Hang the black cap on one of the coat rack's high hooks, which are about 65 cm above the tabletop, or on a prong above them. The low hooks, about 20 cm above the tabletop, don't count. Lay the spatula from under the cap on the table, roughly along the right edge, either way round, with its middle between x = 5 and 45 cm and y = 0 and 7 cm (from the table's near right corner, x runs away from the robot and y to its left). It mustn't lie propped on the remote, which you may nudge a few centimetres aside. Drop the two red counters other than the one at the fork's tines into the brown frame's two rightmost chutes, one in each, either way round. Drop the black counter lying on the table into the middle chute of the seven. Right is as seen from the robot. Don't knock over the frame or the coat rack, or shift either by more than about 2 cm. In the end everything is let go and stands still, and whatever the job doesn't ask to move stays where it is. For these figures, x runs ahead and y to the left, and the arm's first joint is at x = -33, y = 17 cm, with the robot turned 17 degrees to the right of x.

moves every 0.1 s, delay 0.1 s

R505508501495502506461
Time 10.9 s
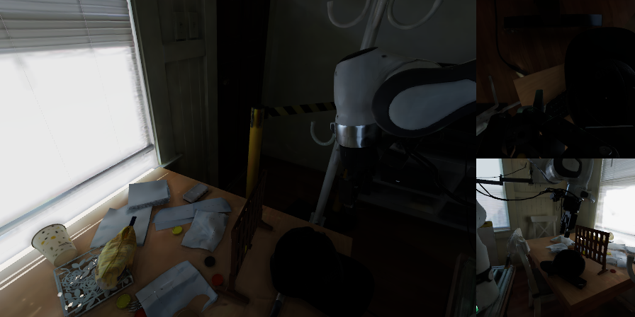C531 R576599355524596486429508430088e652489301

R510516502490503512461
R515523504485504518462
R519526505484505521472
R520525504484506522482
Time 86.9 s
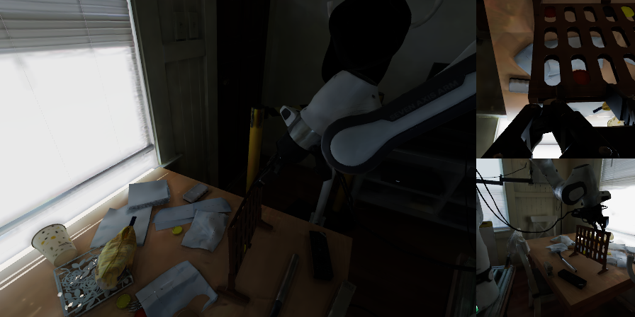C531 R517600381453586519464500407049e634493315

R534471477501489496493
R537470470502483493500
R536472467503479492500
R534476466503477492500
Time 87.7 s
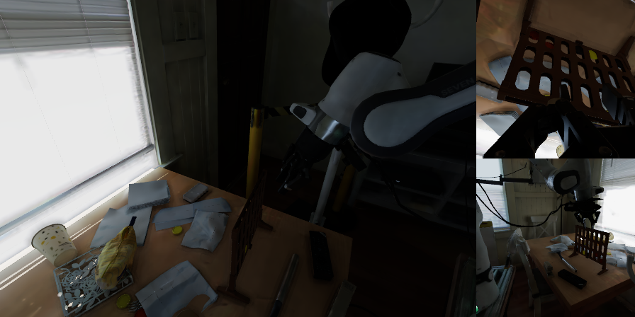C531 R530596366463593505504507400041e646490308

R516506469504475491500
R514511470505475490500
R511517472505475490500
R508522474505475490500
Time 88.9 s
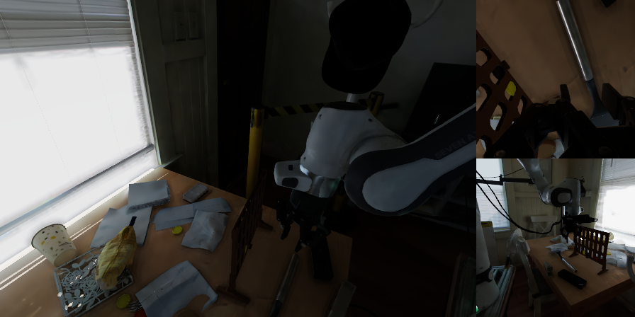C531 R535623343489599495566504425041e633492311

R494521490505484495500
R493525489505483495500
R492526489505483495500
R491524490504484496500
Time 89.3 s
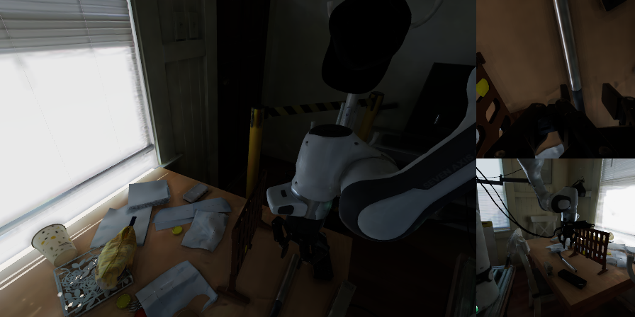C531 R535633337497600496579500438041e626495313

R491521494504488498500
R490517499503492499500
R491512502503495500500
R491508504503497501500
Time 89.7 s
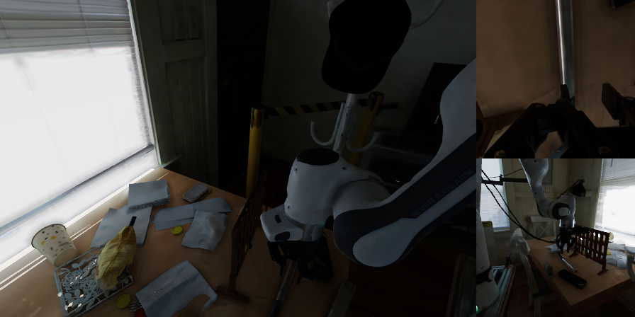C531 R535642334501600497585497447041e619498315

R491504504503497502500
R491501504503498502500
R491499503503498502500
R491498503503498501500
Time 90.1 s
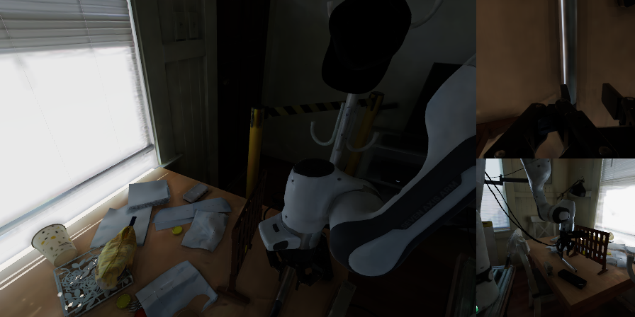C531 R535647334502600497586497449041e615500316

R491498503503498501500
R491497504503499502500
R491494505503499502500
R492492505503500502500
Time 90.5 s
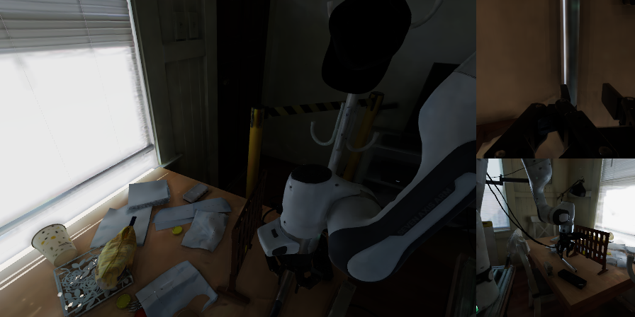C531 R535649333502600497587497450041e614501317

R492489505503500502500
R492488505503500502500
R492488506503500502500
R492488506503500502500
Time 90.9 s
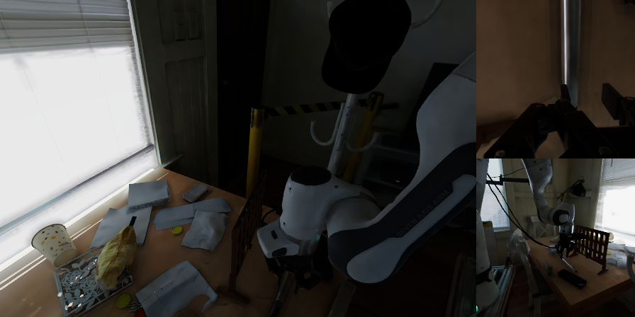C531 R535650334502600498587497451041e613501317

R494489505
R497491503
R500493502
R502496500
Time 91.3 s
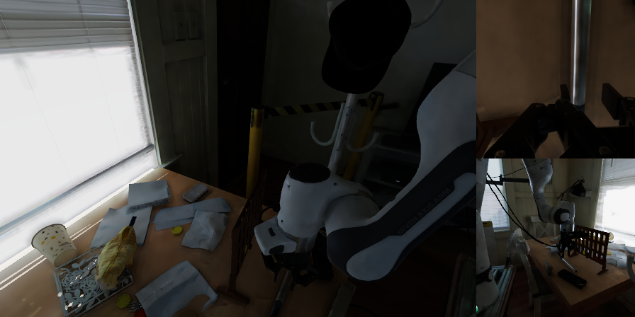C531 R532647335500600500587500451041e614501317

R503498500
R504500499
R505500499
R505500499
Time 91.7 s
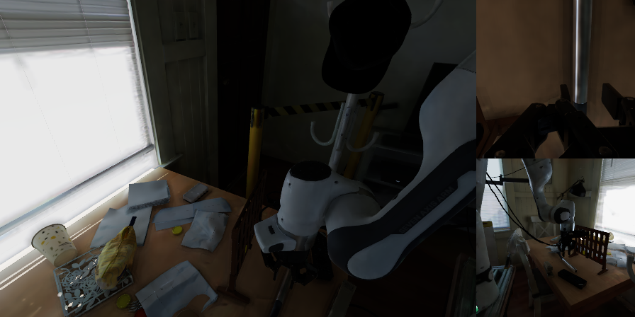C531 R532647335500600500587500450041e614501316

R504500499
R502500499
hold
hold
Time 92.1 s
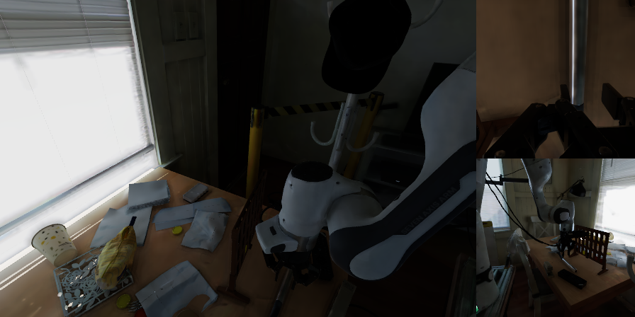C531 R533647335500600500587500450041e614501316

hold
R500510501
R500521501
R500531501
R497539502
R495538501
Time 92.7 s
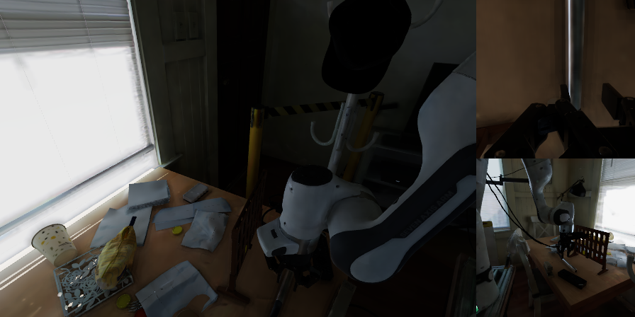C531 R535651335502600500587498450041e612502317

R493534501
R491525501
R490517502
R489511502
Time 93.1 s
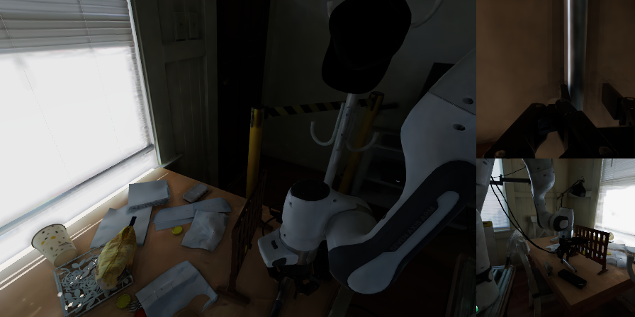C531 R536658335503600500587498450041e608505319

R488508502
R489507502500500502460
R489507502500500502460
R491508502500500502462
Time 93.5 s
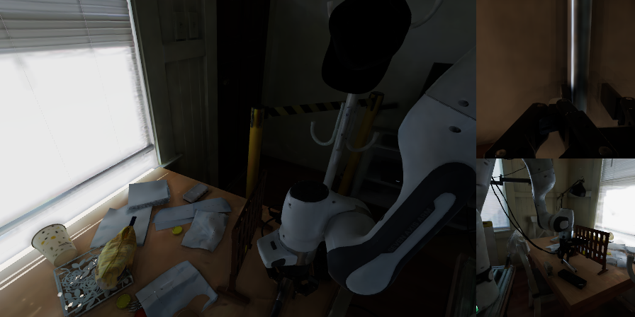C531 R535659335501600500587499450030e607506319

R494507501500500501471
R497505500500500500480
R499504500499500500481
R504498507499500500481
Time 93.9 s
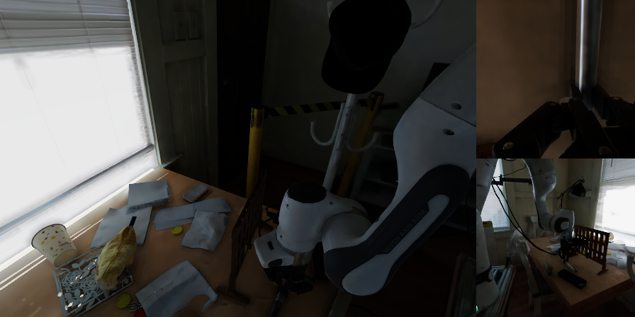C531 R533659335500600500587500450020e606506319

R509492514
R518483525499504500490
R527474533499507500490
R540463542499513500490
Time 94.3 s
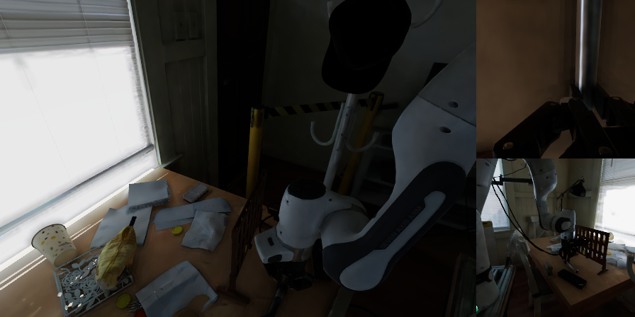C531 R535659341500600501585500447020e608505321

R551452545499517499490
R558445545499520499490
R547453527498515499490
R548453523498516500490
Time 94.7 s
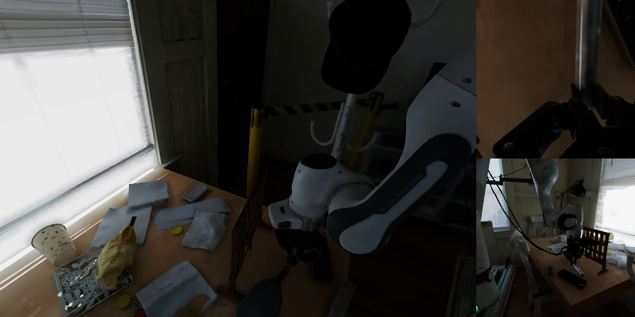C531 R546649358500600502574501432020e617500322

R545458517497516500490
R545460518497517500490
R544461520497517500490
R536467512497513500490
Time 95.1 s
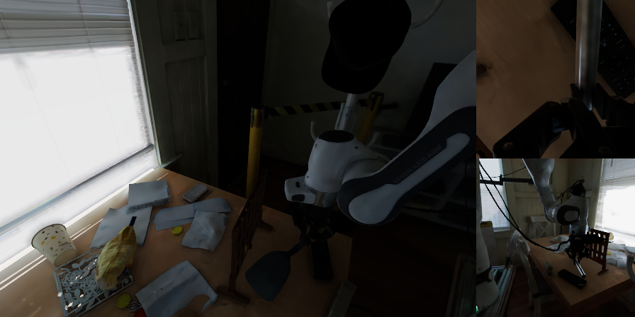C531 R556640367500600502562501422020e627496320

R536470510497513500490
R538471510497514500490
R542471512497516500490
R535474508497513500490
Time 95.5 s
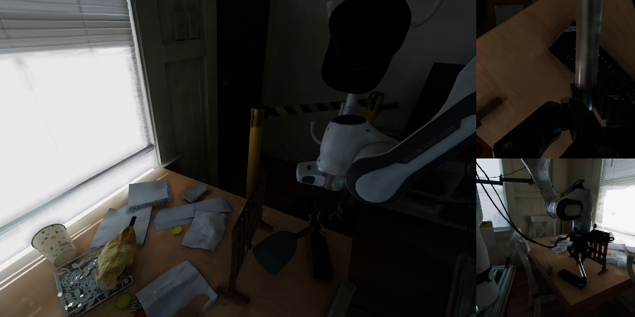C531 R564635374501600502551501414020e634493318

R538475508498513500490
R540477507498515500490
R546477510498517500490
R538480505498512500490
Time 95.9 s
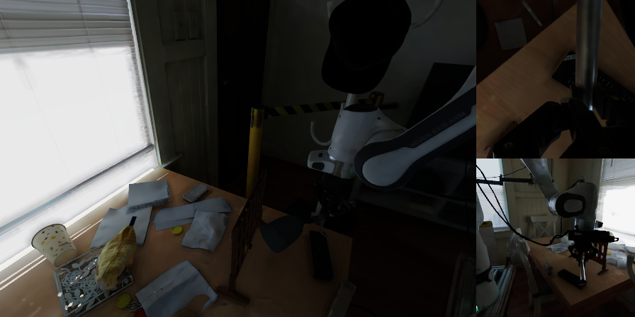C531 R573631380501600501537501407020e640492317

R538481509498515500490
R538483511499519500490
R532485507499516500490
R527489510499518500490
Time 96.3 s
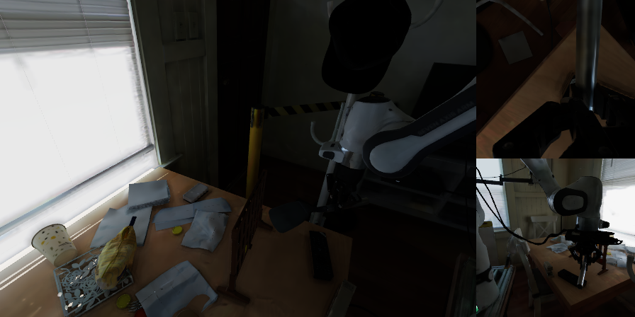C531 R582628386500600501521501402020e644491316

R521491512498521500490
R515494516498524500490
R510497520498526500490
R501503520498526499490
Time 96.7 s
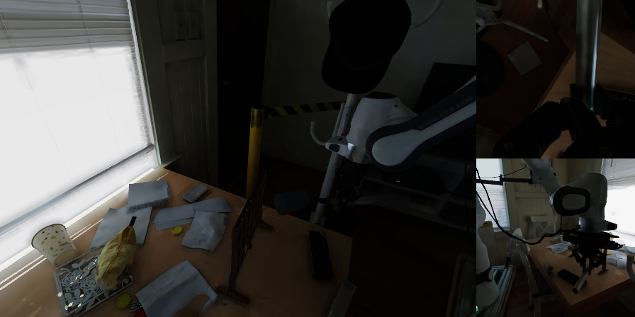C531 R586628392500600502498502400020e644491318

R493509519498525499490
R480517514497522500490
R470522511497520500490
R472518506498514501490
